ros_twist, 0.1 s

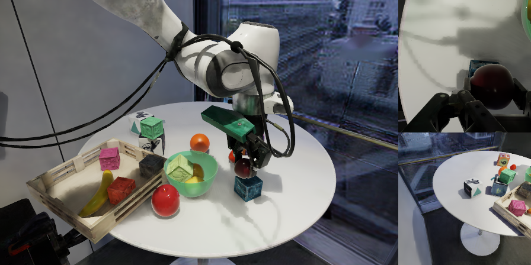R 631 -199 104, 1 -1 -100, 16 99 -1, 52. Camera 185 -485 494, 61 63 -48, 72 -69 0

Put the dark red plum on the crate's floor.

twist: {linear: {x: -0.168, y: 0.203, z: 0.084}, angular: {x: 0.00, y: 0.00, z: 0.00}}
gripper: {position: 0.012}
